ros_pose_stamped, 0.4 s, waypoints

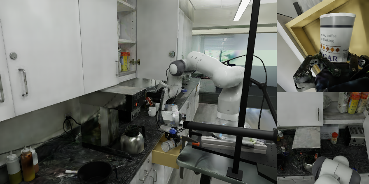R 404 -239 -59, -4 2 -100, 95 -30 -4, 71. Camera -89 1089 699, 52 -83 -22, -85 -53 0
pose: {position: {x: 0.4039, y: -0.2389, z: -0.0591}, orientation: {x: -0.807, y: -0.590, z: 0.012, w: 0.018}}
gripper: {position: 0.0708}

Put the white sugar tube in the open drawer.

pose: {position: {x: 0.4268, y: -0.2485, z: -0.1071}, orientation: {x: -0.799, y: -0.601, z: 0.002, w: -0.001}}
gripper: {position: 0.0305}
